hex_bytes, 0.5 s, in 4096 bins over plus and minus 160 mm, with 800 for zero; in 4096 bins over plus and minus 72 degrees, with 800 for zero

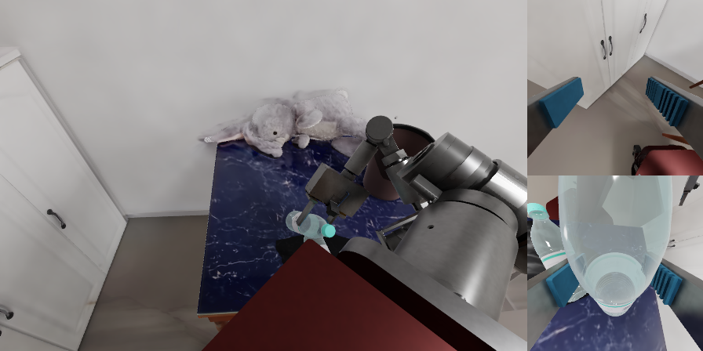R 138 595 386, -51 75 -41, -85 -50 15, 62. L -601 716 -5, -53 66 53, 70 -1 72, 74. Base. Head -46 46. Camera 784, 1 72 70, 100 -1 0

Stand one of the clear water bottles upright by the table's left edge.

6E1BA39C06CE901B803DF800800800800800800000800800800800800
